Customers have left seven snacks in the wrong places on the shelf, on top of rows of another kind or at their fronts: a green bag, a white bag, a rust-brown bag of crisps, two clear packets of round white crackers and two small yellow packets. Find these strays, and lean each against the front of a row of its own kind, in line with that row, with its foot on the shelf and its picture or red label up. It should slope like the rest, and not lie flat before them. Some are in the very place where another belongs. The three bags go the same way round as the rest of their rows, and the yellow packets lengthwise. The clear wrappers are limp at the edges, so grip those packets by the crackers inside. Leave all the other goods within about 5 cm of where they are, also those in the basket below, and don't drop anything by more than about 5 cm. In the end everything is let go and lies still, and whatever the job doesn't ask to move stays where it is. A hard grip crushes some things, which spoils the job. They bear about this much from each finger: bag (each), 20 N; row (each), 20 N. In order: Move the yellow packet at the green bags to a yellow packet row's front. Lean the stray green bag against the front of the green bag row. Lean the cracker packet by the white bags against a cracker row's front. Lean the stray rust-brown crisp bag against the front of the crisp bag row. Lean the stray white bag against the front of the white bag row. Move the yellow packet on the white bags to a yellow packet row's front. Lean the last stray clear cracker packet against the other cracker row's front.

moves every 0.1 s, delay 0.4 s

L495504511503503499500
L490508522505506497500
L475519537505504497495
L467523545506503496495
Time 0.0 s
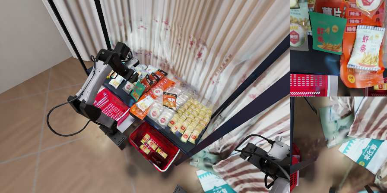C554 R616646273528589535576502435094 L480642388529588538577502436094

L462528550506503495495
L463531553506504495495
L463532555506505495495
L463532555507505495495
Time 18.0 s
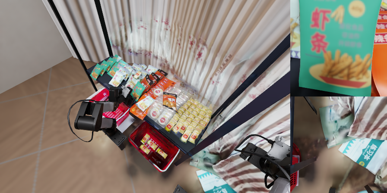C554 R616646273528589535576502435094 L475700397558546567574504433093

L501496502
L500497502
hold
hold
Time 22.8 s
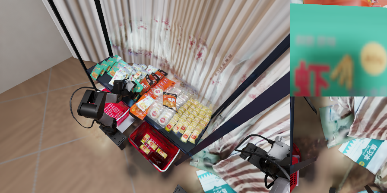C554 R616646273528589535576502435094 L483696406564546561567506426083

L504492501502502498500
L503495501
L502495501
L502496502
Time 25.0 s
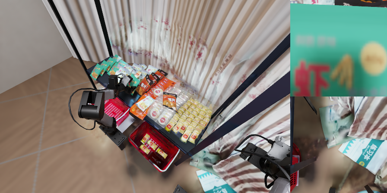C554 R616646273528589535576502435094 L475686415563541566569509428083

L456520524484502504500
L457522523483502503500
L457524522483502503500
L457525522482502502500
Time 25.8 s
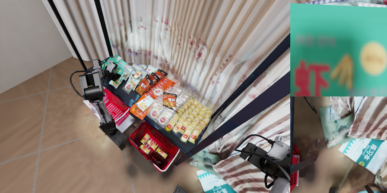C554 R616646273528589535576502435094 L441684443552556565574508434083

L473531510483501500500
L476532508484501500500
L482540508484501500500
L488548508485502499500
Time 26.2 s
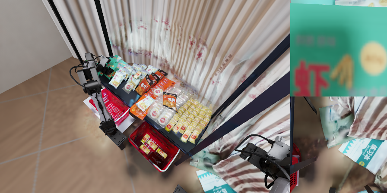C554 R616646273528589535576502435094 L424684457548561563576508435083

L500557503484503498500
L508563498483504497500
L514561493484504496500
L514554493486504497500
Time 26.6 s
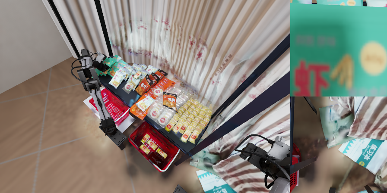C554 R616646273528589535576502435094 L414685466546564561576508435083

L516546493487504498500
L517541495489504498500
L516535492490504498500
L513532489490503498500
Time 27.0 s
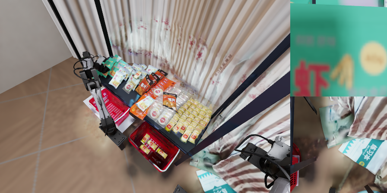C554 R616646273528589535576502435094 L412696470547568557576502435083

L510528489490503498500
L510528489490503499500
L510528488490503498511
L511529486490503498511
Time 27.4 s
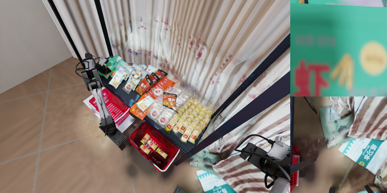C554 R616646273528589535576502435094 L414701471548568554575500433083

L510526487490502498507
L507520490492501499500
L505515492494501499500
L502510494496500499500
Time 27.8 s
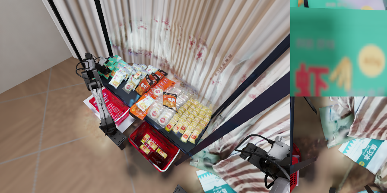C554 R616646273528589535576502435094 L415702471549569553574499433090

L501497495498499500500
L500484495500499501500
L499470496503499502500
L498456497506499502500
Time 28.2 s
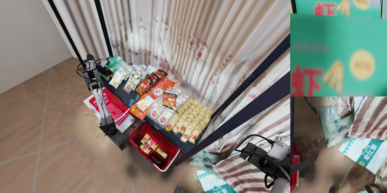C554 R616646273528589535576502435094 L416705470550571550573497431093

L497445498509499503500
L496434500512499504500
L495437503512499504500
L495446505512499504500
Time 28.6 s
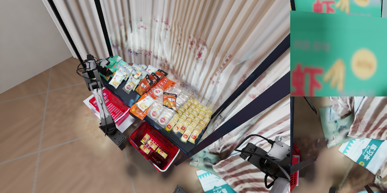C554 R616646273528589535576502435094 L416706470550571549573497432093

L495457505510499503500
L494461505510499503500
L494461505510499503500
L494461505510499503500
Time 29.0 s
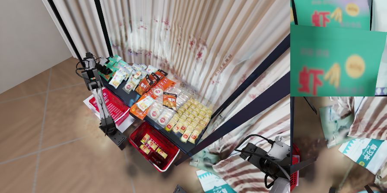C554 R616646273528589535576502435094 L417700468549571550573498432093

L495463505509499503500
L496470505508499502500
L498482505505500502500
L498495504
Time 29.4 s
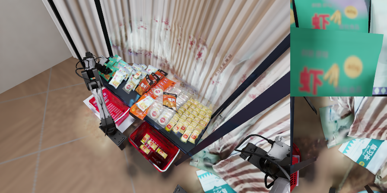C554 R616646273528589535576502435094 L417698468549571551573499432093

L499502503
L499502502
L499502502
L499503502
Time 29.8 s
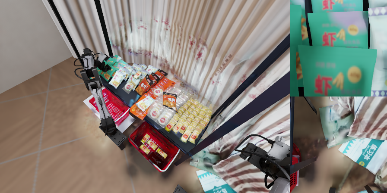C554 R616646273528589535576502435094 L416689469547569555573505432093

L499504502
L500507500
L501510499
L501510499
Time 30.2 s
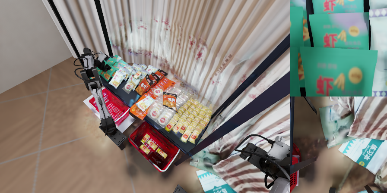C554 R616646273528589535576502435094 L416688469547568556573506432093

L501510499
L505510493499498501500
L510509488499497503500
L517504478499496505500
L520481477503495508500
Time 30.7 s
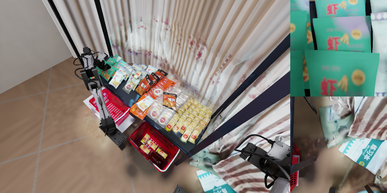C554 R616646273528589535576502435094 L416687470546568557573508432093

L528465473505495510500
L532464470505494510500
L536472461503493510500
L539482455500492510500
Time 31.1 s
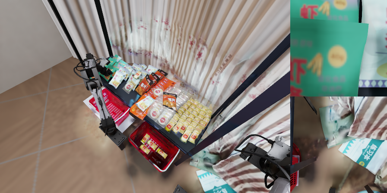C554 R616646273528589535576502435094 L419700462546573550574499433093

L541487451499491510500
L542488451500490511500
L541493450500491510500
L540499451500493509500
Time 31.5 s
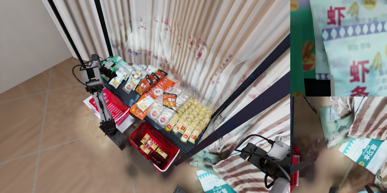C554 R616646273528589535576502435094 L432695449540577550575504434093

L532506464499494507500
L526512476498496506500
L515513494498496505500
L508513503498497504500
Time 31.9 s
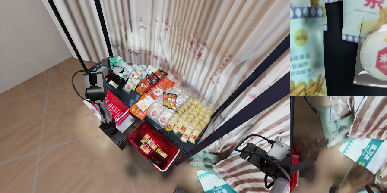C554 R616646273528589535576502435094 L450696431532583545575507435093

L502509506500496503500
L499505505500496502500
L499497505503497502500
L499494505503497501500
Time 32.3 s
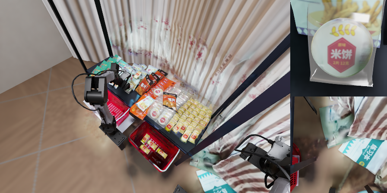C554 R616646273528589535576502435094 L460700422528587541574507433093

L499494505503497501500
L499494504503497501500
L499495504503498501500
L499495503
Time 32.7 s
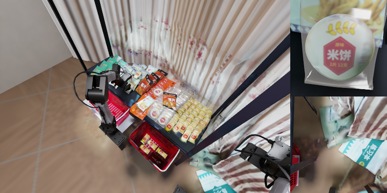C554 R616646273528589535576502435094 L460704422527588538575506434093

L499496501
L500496500
L500496499
L500497499
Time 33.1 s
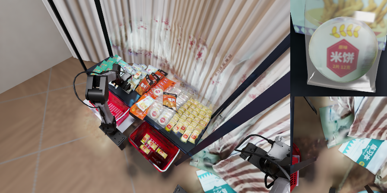C554 R616646273528589535576502435094 L460703423525588540576507435093

L500497499
hold
hold
L500501498
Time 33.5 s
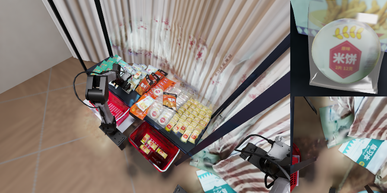C554 R616646273528589535576502435094 L460703424525588541576508436093

L500501498
L500502498
L500502498
L500502499
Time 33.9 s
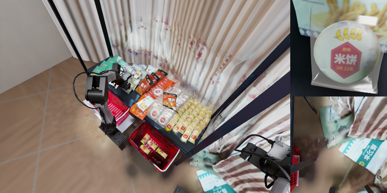C554 R616646273528589535576502435094 L460702424525587542576509436093

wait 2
L506511505497503501500
L512521510495506502500
L515530514493506502500
L514535516492506502500
L510530514493505502500
L508523513495504501500
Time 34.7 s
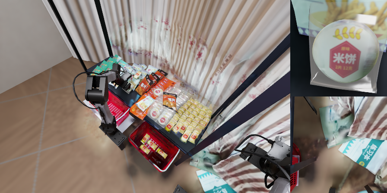C554 R616646273528589535576502435094 L460703424525588541576508435093

L506514510497503501500
L504509507498503501500
L503507505499503501495
L502507505499502501495
